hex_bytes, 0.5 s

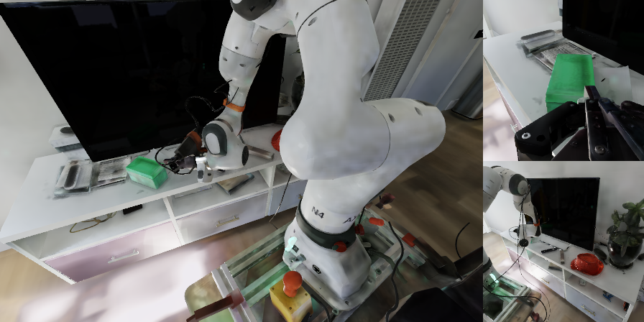R -300 580 615, -91 32 27, 29 2 96, 0. Camera 898, 0 68 73, 100 0 0

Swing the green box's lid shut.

7FC7F9810802801801FFE
